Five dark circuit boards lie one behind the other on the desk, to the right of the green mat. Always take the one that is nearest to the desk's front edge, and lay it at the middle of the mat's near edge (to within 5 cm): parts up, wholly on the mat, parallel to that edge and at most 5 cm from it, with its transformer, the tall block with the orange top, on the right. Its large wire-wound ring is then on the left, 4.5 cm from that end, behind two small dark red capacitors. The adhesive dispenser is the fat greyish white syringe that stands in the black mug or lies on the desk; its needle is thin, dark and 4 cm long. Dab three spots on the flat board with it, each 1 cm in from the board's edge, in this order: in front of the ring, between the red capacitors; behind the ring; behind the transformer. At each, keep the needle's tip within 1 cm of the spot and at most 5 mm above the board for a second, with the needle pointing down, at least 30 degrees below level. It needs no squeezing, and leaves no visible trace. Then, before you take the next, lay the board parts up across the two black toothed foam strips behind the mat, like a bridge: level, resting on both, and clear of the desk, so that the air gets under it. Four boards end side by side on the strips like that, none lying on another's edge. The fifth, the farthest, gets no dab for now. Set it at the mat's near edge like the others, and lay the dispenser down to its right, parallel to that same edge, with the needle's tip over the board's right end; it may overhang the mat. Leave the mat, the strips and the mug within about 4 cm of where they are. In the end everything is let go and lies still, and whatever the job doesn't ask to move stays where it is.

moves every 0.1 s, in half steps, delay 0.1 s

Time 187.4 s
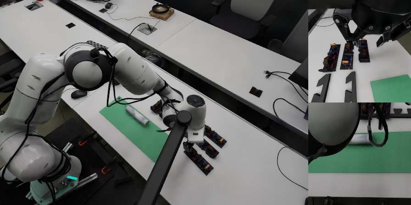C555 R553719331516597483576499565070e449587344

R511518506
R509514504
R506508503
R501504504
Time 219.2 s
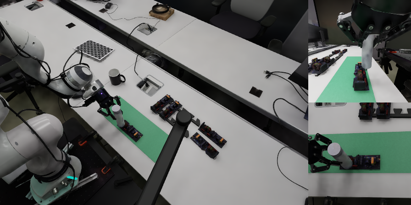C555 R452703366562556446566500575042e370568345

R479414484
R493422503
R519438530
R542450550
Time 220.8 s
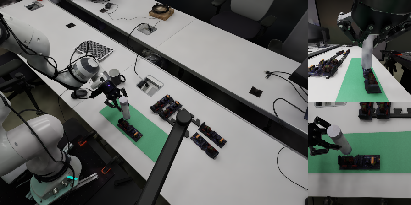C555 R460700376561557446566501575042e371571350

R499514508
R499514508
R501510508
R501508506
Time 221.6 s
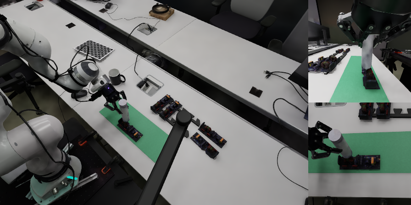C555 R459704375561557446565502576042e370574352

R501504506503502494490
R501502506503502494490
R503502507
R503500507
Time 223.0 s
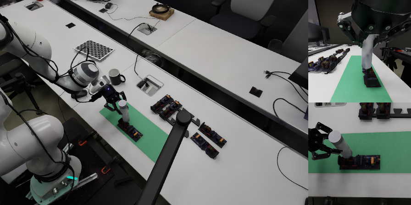C555 R459706375562557446566500575042e369576353

hold
hold
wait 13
R500488500
R502478502
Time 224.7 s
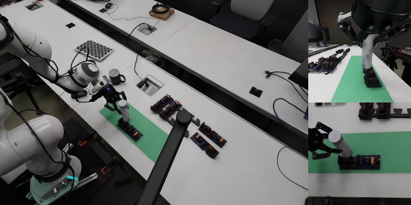C555 R459706376562556446566499575042e369576353

R511466504
R521454506502498502490
R536450494
R544450484499496504490
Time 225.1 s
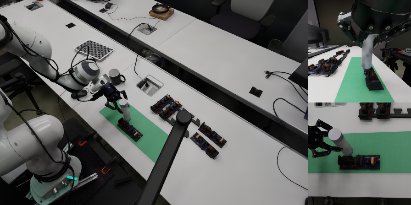C555 R461703376563555445567498575042e369576353

R554462463499496506490
R559474446499496506490
R560494438501496508490
R558508439502494509490
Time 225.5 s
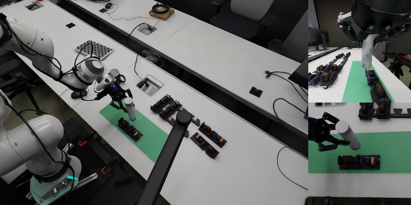C555 R470697372563553444567498574042e372573352

R540514457504494509490
R533520463504494509490
R525522472502494509490
R522520480503494507490
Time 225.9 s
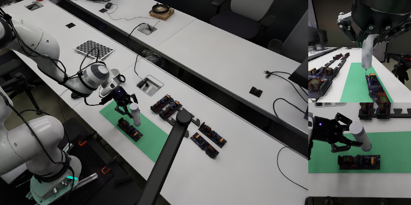C555 R476698365563554444567498574042e375573352

R518522481503494507490
R515526484501492504490
R510524488501492504490
R506526489501492504490
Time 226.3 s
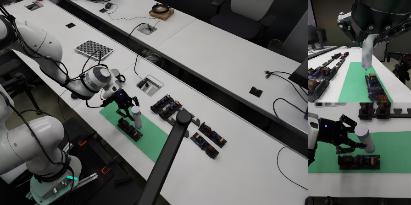C555 R478700362562555444568499574042e376573353

R503526492501494504490
R501524494501494504490
R501522494504494503490
R503520496504496503490
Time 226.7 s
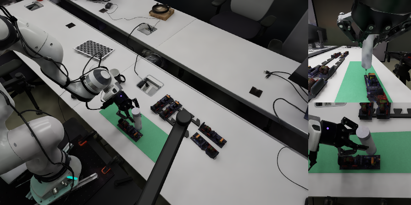C555 R478702361562555444567500574042e375575354

R501520494504496503490
R501518496
R501518496
R501518496
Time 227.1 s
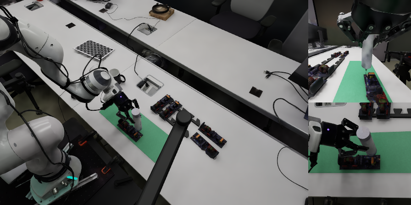C555 R478703361562555444566500575042e375575355

R501518496
R503516496
R503514496
R503514496
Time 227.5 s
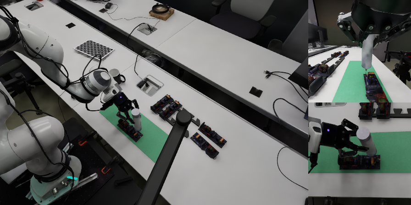C555 R477704361562555445566500575042e375576355

R503514496
R503510496
R501506496
R500502500
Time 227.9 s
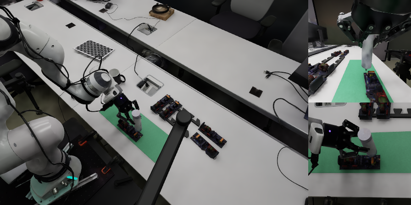C555 R478705360562557446566500575042e375576356

hold
hold
hold
hold
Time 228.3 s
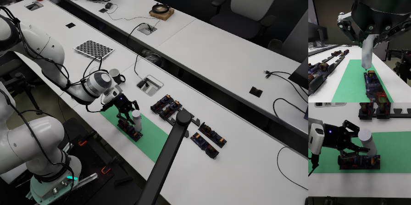C555 R478706360562557446565500576042e376576356

R503488505
R508476510
R513460519502500502490
R518446526503500505490
R515444527510500514490
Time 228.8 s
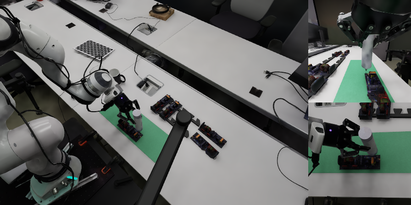C555 R479704361563557447565499576042e376575355

R512446525514500523490
R504460521523500533490
R499474518529500542490
R493492515534500549490
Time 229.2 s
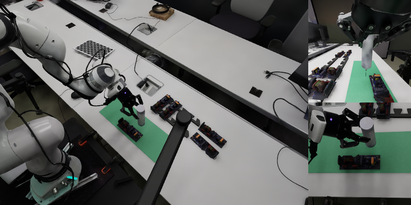C555 R483698365559564451565497576042e381569350

R492502513537500552490
R487508514539500554490
R484512519541500554490
R479518527541500552490
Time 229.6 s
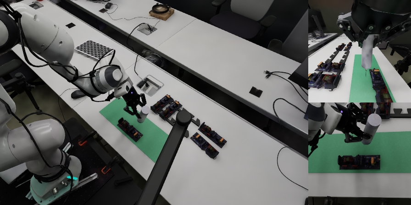C555 R485699366545581463566498575042e394560341

R478520533542498550490
R477522536542498548490
R479522537542496546490
R481526539540496546490
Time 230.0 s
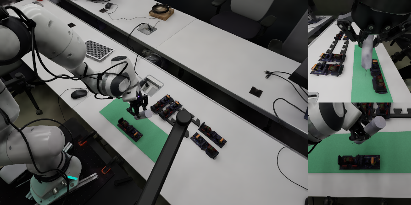C555 R484704369523595479567500574042e407557335

R483526540541496544490
R484528546541496542490
R485530548541496540490
R482538552539496542490
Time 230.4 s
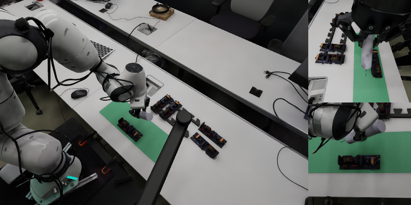C555 R481709373501600499567500574042e417557332

R478546551537496543490
R475556558536496545490
R472562562538496546490
R470566566537498543490
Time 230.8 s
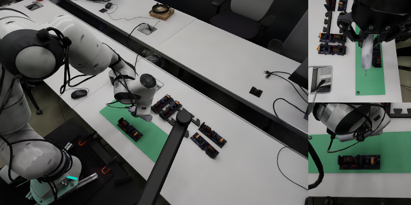C555 R478714378481597517567500575042e426561332

R469568568537498541490
R474570562532500536490
R477570557527500529490
R484570546520500522490
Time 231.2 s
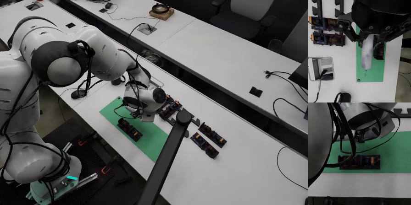C555 R474722384464588530566501575042e436568335

R487564536516500515490
R490552531510500510490
R491542525509502508490
R492536523509502506490
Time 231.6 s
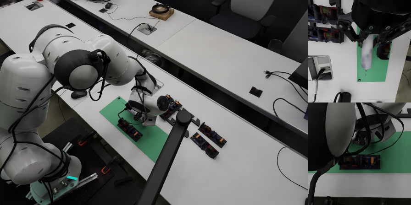C555 R473730387459585534565501576042e442575338

R492528521507502505490
R493526517507502505490
R493526517507502505490
R493528517507504505490
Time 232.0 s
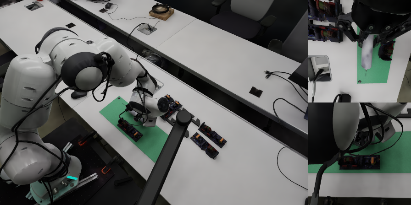C555 R473734388458584534565501576042e444578340

R493524515508504503490
R491524515506504503490
R493522515506502503490
R493520515506502503490
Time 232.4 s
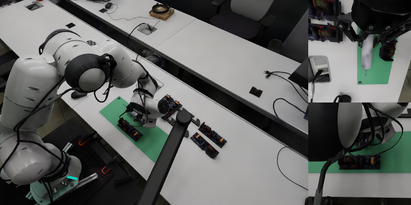C555 R473736388458584535565501576042e445580341

R493516515506502503490
R494514513506504503490
R494512513506504503490
R492510513506504503490
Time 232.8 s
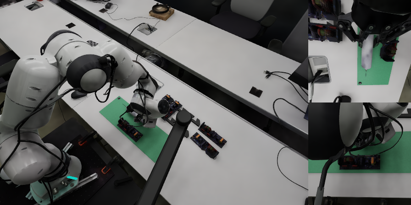C555 R473737388458584535565501576042e446581341

R492510513506502503490
R492510509
R495508505
R497504504
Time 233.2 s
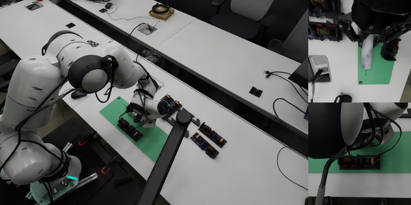C555 R472738389458583536566500575042e446582341

hold
R500496502
hold
hold
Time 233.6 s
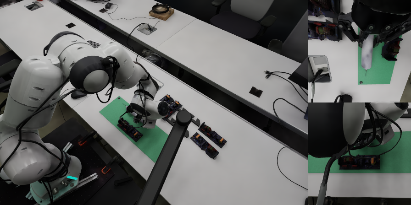C555 R472738390457582537566500575042e447582342

hold
hold
R498498498500500500524
R498498498500500500524
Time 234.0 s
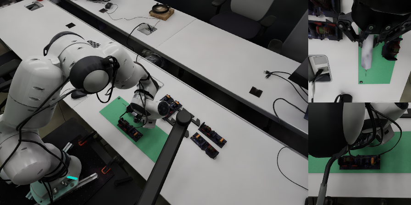C555 R472738390457582537566500575042e447582342

R498498498500500500524
R501498496498500500516
R501500496498500500507
hold
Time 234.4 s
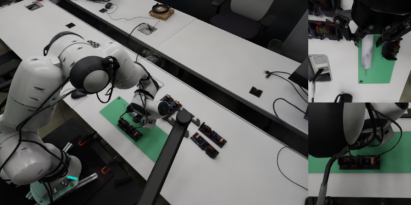C555 R472738390457582537566500575066e446582341

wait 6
R498478498
R496456497
R489436492495500495505
R479424484490500490505
R463432471483500483500
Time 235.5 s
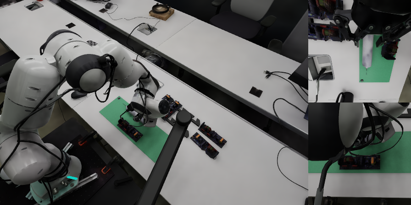C555 R473734390458583537566500575069e444579340

R452444461474500475500
R442464451468500466500
R437476444464500463500
R436484439464502461500
